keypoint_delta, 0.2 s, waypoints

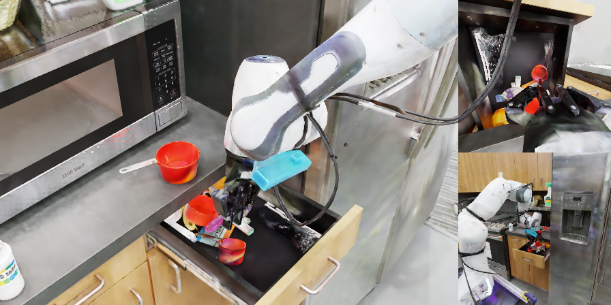R 7 751 714, -15 97 -19, -67 -25 -70, 26. Camera 720, 0 63 78, 100 0 0

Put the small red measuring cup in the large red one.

R487509502494497485499496494
